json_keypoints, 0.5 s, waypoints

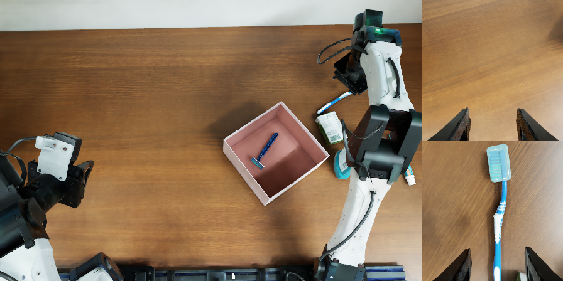R 498 -375 80, 16 -20 -97, -84 -55 -3, 39. L 224 272 250, 70 -24 -68, -32 -95 0, 35. Camera -1 7 920, 37 0 -93, -1 -100 -1
{"right": {"points": [478.8, -350.6, 196.0, 523.2, -358.2, 80.9, 473.5, -390.9, 79.2]}, "left": {"points": [140.4, 300.9, 330.8, 215.3, 246.2, 249.8, 233.0, 298.3, 249.7]}}

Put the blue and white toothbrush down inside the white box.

{"right": {"points": [483.1, -353.0, 158.7, 523.8, -357.4, 42.0, 473.8, -390.1, 41.1]}, "left": {"points": [140.3, 300.8, 331.1, 215.0, 245.9, 250.1, 232.9, 298.3, 249.9]}}
